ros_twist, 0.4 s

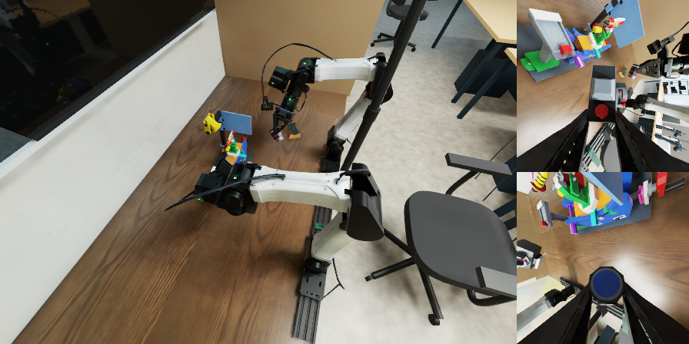R 249 -149 196, 21 54 -82, -3 -83 -56, 38. L 267 125 229, 12 -81 -57, -38 -57 73, 33. Camera 117 508 782, 19 -59 -79, -95 -31 0

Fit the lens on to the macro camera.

right_twist: {linear: {x: 0.000, y: 0.044, z: 0.052}, angular: {x: 0.10, y: -0.58, z: 0.37}}
right_gripper: {position: 0.026}
left_twist: {linear: {x: -0.003, y: -0.003, z: 0.001}, angular: {x: 0.00, y: 0.01, z: 0.00}}
left_gripper: {position: 0.019}
